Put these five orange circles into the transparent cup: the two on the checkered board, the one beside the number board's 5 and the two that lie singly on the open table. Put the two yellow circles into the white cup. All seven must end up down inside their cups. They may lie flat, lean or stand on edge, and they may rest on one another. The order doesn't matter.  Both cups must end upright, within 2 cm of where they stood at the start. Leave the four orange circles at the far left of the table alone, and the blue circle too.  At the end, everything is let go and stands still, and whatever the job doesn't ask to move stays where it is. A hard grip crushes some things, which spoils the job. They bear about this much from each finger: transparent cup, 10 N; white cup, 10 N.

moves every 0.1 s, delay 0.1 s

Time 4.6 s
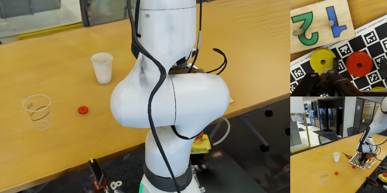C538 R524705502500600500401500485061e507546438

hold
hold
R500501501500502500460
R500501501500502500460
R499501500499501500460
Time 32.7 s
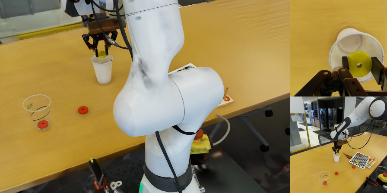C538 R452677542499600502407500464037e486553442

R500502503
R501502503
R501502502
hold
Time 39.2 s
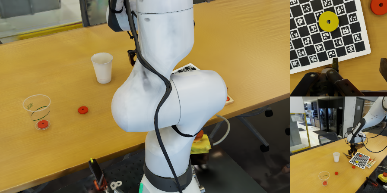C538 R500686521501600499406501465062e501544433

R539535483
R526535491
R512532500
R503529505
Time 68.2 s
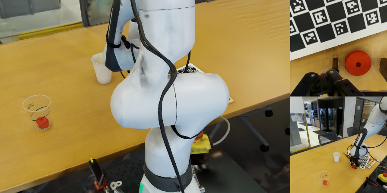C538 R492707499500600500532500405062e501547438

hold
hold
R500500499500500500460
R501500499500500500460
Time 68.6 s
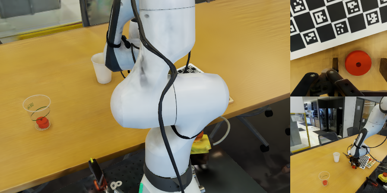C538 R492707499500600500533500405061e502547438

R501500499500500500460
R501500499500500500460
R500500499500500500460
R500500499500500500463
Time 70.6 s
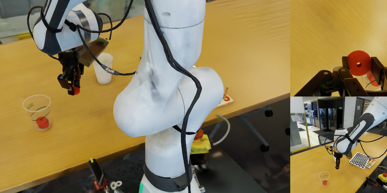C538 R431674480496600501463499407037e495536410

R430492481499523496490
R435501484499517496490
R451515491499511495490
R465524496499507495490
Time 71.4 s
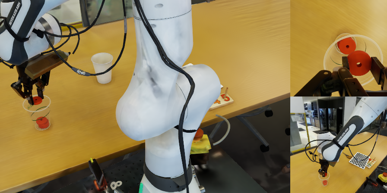C538 R404678470498600498441497419037e483541418

R498522508502502497490
R498522508502502497490
R498521507503502498490
R497519507503502498490
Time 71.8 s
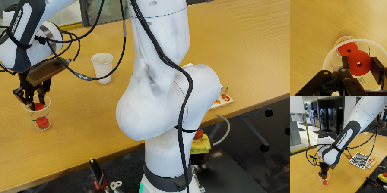C538 R404684470498600498441497419037e481543421

R497514506503501498490
R498508506502501497490
R498504506502501497490
R498501507503501497490
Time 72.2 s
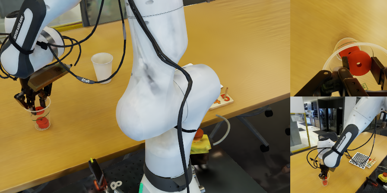C538 R404688470498600498441497420037e479545424

R498501506503501497514
R499501506503501497500
R499501504502501498500
R500501502
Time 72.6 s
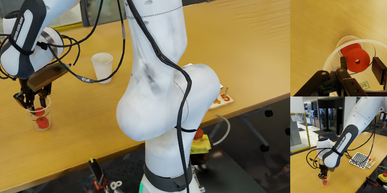C538 R403688471499600500441499420046e478545424

R501501501500501499491
R501500501499501499490
R501500500499500499493
hold
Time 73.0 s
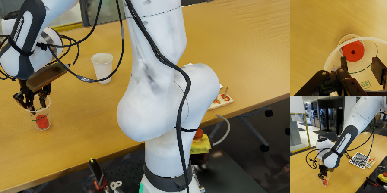C538 R403689472500600500440500420041e478545424

hold
hold
hold
R500491499
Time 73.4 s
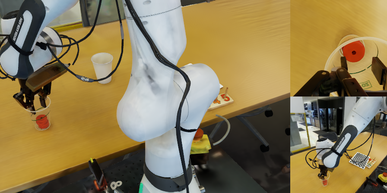C538 R403689472500600500440500420041e478545424

R500483499
R500467499
R501452498
R510447499
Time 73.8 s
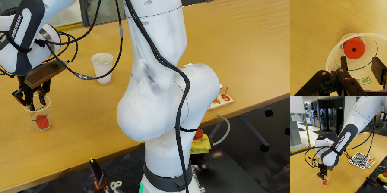C538 R403685473501600500440501420041e479544423

R519448500
R542459505499500502500
R563470509499501502500
R582483512499502501500
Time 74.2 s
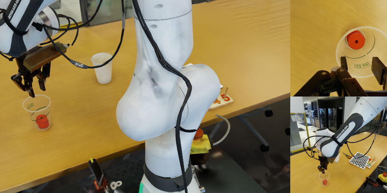C538 R407672476501600501439501421041e485539416

R593490514499503501500
R596496513500504502511
R594500512500504503511
R591503512501505503508
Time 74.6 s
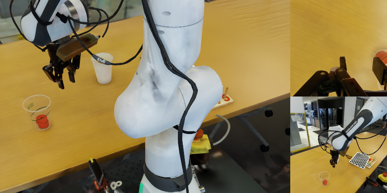C538 R433669483503600499436501423048e495535410

R589506513502506504500
R587508514502507504500
R586510515502507504500
R584511516502507504500
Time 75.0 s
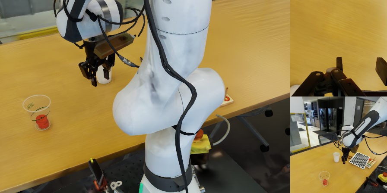C538 R460672489503600498430501428052e502534407

R583513517503507503500
R583514517503507503500
R582516518503507503500
R582520519503507502500
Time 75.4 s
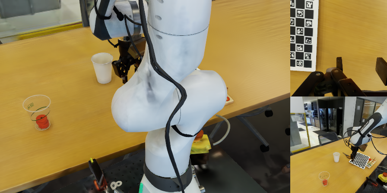C538 R487675495502600498424500435052e506534408

R582523521502507502500
R581525522502507502500
R581526525502506502500
R581527528502506501500
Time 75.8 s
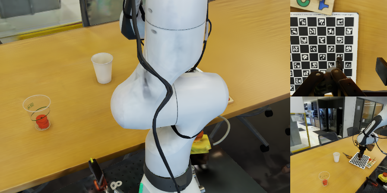C538 R513681499501600498419499442052e510535414

R582528530502505501500
R582530531502504500500
R582532531502504500500
R577533529502503500500
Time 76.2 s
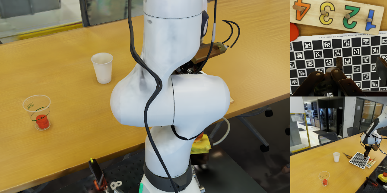C538 R537687505500600498415499447052e513540426

R571534528502502500500
R558532524
R547530522
R530526518503499501500
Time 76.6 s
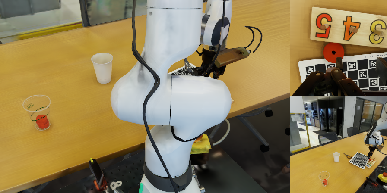C538 R558695510501600497414499449052e518547438

R519522515503499501500
R510515511504500501500
R506508509504500501500
R503504507504500501500
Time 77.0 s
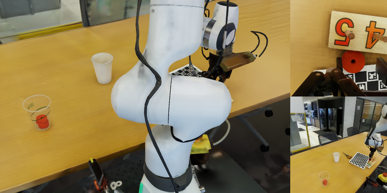C538 R564701513501600496414499449052e521552444

R503501506504500501500
R503501505504500501500
R503501504504500501500
R503501502503500501500
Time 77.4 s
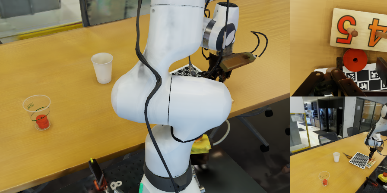C538 R564701514500600498414499449052e522553445

R502501501
hold
hold
hold
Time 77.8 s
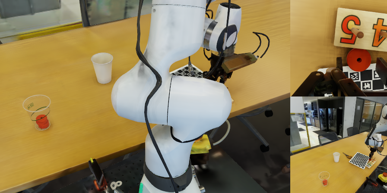C538 R565702515500600500414500449052e523553445

hold
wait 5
R499504498
R499507498500498500500
R498509499
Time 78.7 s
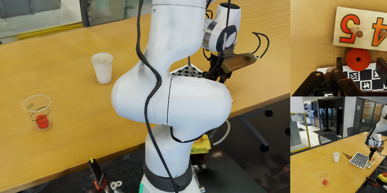C538 R565702515500600500414500449052e523553445

R498510499
R499510500
R500509500
R501506501
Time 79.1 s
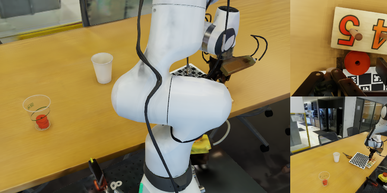C538 R564705514500600500415500447052e523555446

R501504501
R501501502
R500500502
R500500502
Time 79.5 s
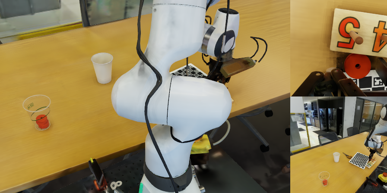C538 R564706514500600500415500447052e523555447

R500500502
R501500502
R501500502
hold
R500500502
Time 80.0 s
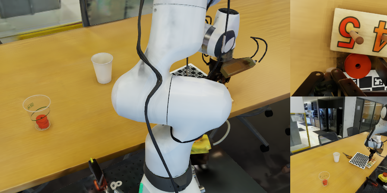C538 R564706514500600500415500447052e524555447

R500500502
hold
hold
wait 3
R500500500500500500460
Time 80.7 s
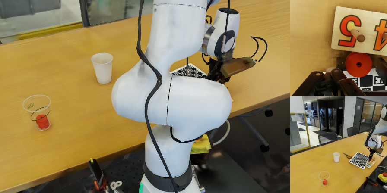C538 R564706514500600500415500447052e524555447

R500500500500500500460
R500500500500500500460
R500500500500500500460
R500500500500500500463
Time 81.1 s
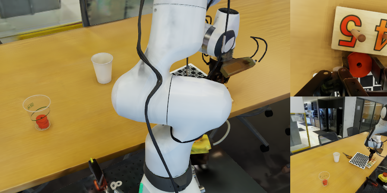C538 R564706514500600500415500447037e524555447

R500499500500500500463
R500492500500500500463
R500485499
R489475496
R477466491
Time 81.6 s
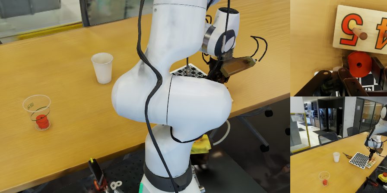C538 R565705515500600501415500447037e523555446

R455459483
R436456473498499500490
R421456465497498499490
R414458460498498499490
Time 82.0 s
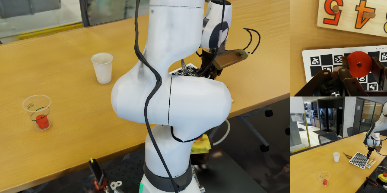C538 R554697516499600502416500446037e519549440

R413460457498497499490
R414463455498497499490
R416466455498496499490
R416468456499495500490
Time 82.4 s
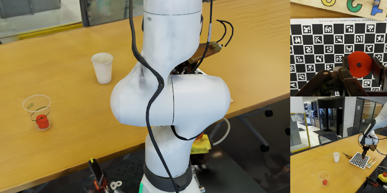C538 R527687510500600501419500442037e511540427

R416470457499494500490
R417471458499494499490
R419473458499493498490
R420475459499493498490
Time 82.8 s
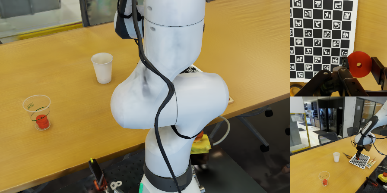C538 R500680502498600501423499436037e507536415

R421477460499493498490
R423479461499493498490
R424481463499494497490
R424483464499494497490
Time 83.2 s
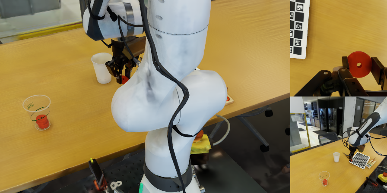C538 R473674494498600500429499429037e504534407

R423484466500494497490
R422485469500495498490
R422487471499495498490
R422491472499496497490
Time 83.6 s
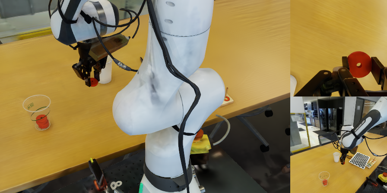C538 R447670485498600501436499423037e500534404

R421497474498497497490
R419502475498498497490
R425510479499499496490
R431516482499499496490
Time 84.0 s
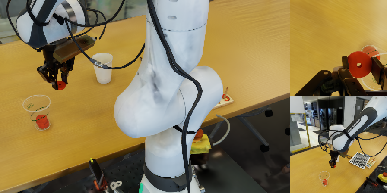C538 R421667476496600501440498420037e494535407

R449525488499500495490
R463531493500501495490
R481532499500502496490
R491530502501502497490
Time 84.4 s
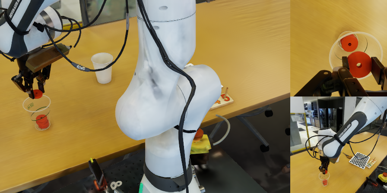C538 R405673471497600499441497419037e486539415

R497528503502501497490
R500525503502501497490
R501524503503501498490
R501524503503501498490
